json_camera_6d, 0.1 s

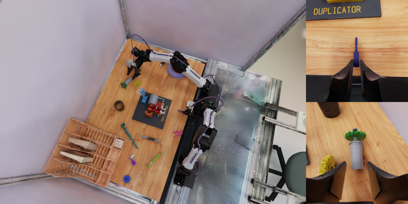R -174 -201 1415, -61 78 12, -76 -63 20, 49. L 242 77 1353, -81 -11 58, 34 -88 32, 11. Camera 1349, 0 -30 -95
{"right": {"position": [-0.174, -0.201, 1.415], "rotation": [-0.229, -0.029, -0.973, -0.756, -0.625, 0.196], "gripper": 0.049}, "left": {"position": [0.242, 0.077, 1.353], "rotation": [-0.478, -0.454, -0.752, 0.343, -0.885, 0.316], "gripper": 0.011}}

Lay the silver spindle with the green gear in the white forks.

{"right": {"position": [-0.174, -0.201, 1.415], "rotation": [-0.229, -0.029, -0.973, -0.756, -0.625, 0.196], "gripper": 0.049}, "left": {"position": [0.241, 0.067, 1.337], "rotation": [-0.466, -0.420, -0.779, 0.343, -0.897, 0.278], "gripper": 0.000}}
